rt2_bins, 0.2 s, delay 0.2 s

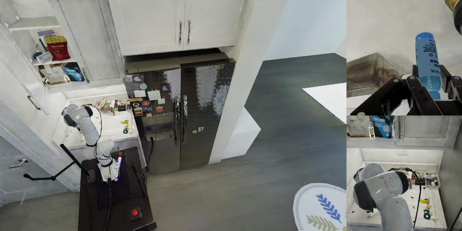R 596 309 62, 38 52 -76, -81 59 0, 30. Camera -940 -346 1503, 65 -24 -72, -34 -94 0

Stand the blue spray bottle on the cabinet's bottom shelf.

0 127 125 158 128 128 127 255
